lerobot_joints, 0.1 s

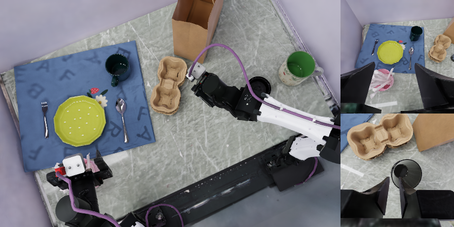R joints 39 85 69 -31 14 4, 321 -92 187, 67 23 -70, 45 -88 14, 22. L joints 23 48 75 -48 28 11, 243 328 375, 94 -11 -32, -12 -99 0, 87. Camera 66 139 1309, 20 -8 -98, -42 -91 -1
{"right_j1.pos": 39.0, "right_j2.pos": 85.0, "right_j3.pos": 69.1, "right_j4.pos": -31.2, "right_j5.pos": 14.0, "right_j6.pos": 3.5, "right_grip.pos": 26, "left_j1.pos": 22.7, "left_j2.pos": 48.4, "left_j3.pos": 74.9, "left_j4.pos": -48.3, "left_j5.pos": 27.6, "left_j6.pos": 10.5, "left_grip.pos": 100}

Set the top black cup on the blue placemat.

{"right_j1.pos": 38.9, "right_j2.pos": 85.1, "right_j3.pos": 69.0, "right_j4.pos": -31.5, "right_j5.pos": 13.9, "right_j6.pos": 3.6, "right_grip.pos": 25, "left_j1.pos": 22.7, "left_j2.pos": 48.4, "left_j3.pos": 74.9, "left_j4.pos": -48.3, "left_j5.pos": 27.6, "left_j6.pos": 10.5, "left_grip.pos": 100}
